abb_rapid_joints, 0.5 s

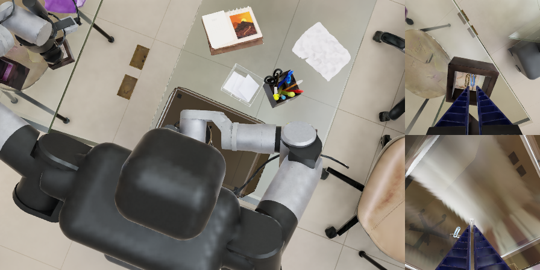R joints -66 -24 90 -110 -49 84 -122, 199 -14 18, 0 0 -100, 65 76 0, 7. L joints -39 86 -69 -82 93 50 117, 278 498 35, 0 0 -100, -57 -82 0, 15. Camera 109 -67 1408, 7 3 -100, 36 -93 -1
T_ROB_R: MoveAbsJ [-65.9,-23.6,89.8,-110.3,-49.1,83.6,-122.0], vmax, fine, tool0;
T_ROB_R: g_MoveTo 7.4;
T_ROB_L: MoveAbsJ [-38.7,86.3,-68.6,-82.1,93.2,49.6,117.4], vmax, fine, tool0;
T_ROB_L: g_MoveTo 14.6;

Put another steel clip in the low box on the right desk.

T_ROB_R: MoveAbsJ [-68.9,-28.1,86.0,-118.2,-53.4,87.7,-120.8], vmax, fine, tool0;
T_ROB_R: g_MoveTo 4.0;
T_ROB_L: MoveAbsJ [-39.9,91.4,-67.5,-87.1,94.8,52.1,116.7], vmax, fine, tool0;
T_ROB_L: g_MoveTo 14.7;
